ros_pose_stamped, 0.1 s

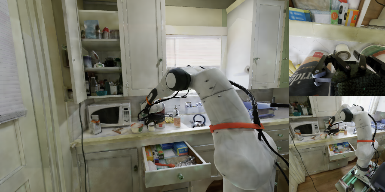R 695 -112 35, 25 -8 -97, 31 95 0, 73. Camera -92 417 440, 86 -51 -10, -51 -86 -4
pose: {position: {x: 0.6951, y: -0.1118, z: 0.0351}, orientation: {x: 0.158, y: 0.979, z: -0.022, w: 0.129}}
gripper: {position: 0.0730}

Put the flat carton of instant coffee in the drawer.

pose: {position: {x: 0.6924, y: -0.1125, z: 0.0351}, orientation: {x: 0.158, y: 0.979, z: -0.023, w: 0.129}}
gripper: {position: 0.0727}
